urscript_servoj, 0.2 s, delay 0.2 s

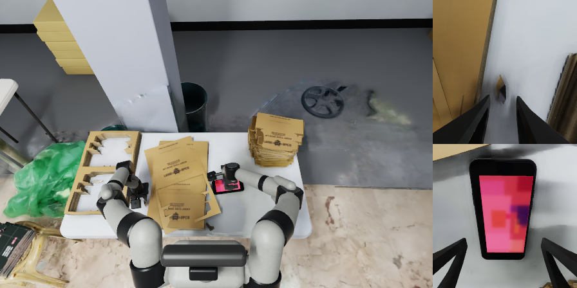R joints -48 25 -75 -82 -13 40 -56, 444 -88 60, 0 0 -100, 99 14 0, 89. L joints -44 38 -57 -45 -95 -69 -7, 357 356 43, -25 -5 -97, -15 99 -1, 32. Camera -81 -35 1260, 53 1 -85, -1 -100 -1
servoj([-0.8338, 0.4335, -1.3011, -1.4276, -0.2355, 0.7045, -0.9829]) # right
rq_move(2) # right
servoj([-0.7707, 0.6638, -0.9986, -0.7888, -1.6507, -1.2105, -0.1247]) # left
rq_move(165) # left

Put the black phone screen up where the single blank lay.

servoj([-0.7836, 0.4022, -1.2895, -1.3510, -0.2603, 0.6574, -0.9534]) # right
rq_move(1) # right
servoj([-0.7150, 0.7577, -1.0302, -0.8972, -1.6361, -1.0529, -0.0447]) # left
rq_move(164) # left
